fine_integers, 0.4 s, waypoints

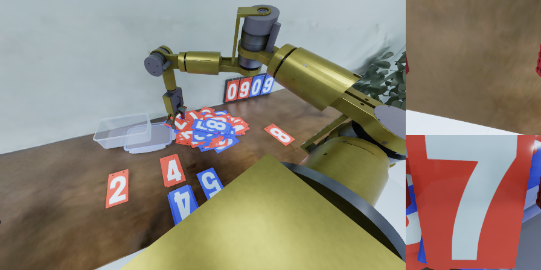R 577 -248 27, 1 -2 -100, -47 88 -2, 82. L 439 437 105, 0 0 -100, -1 -100 0, 83. Base. Head -35 48. Camera 51 -34 557, 54 -38 -75, -59 -81 0
57706,-24757,2657,-7515,30450,-373,8228,43875,43720,10496,-31399,83,10,8300,0,0,0,-6116,8361

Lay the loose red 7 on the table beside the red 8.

57744,-24647,2014,-7582,30424,-336,8300,43869,43739,10495,-31397,79,10,8300,-1,-3,-2,-6105,8344
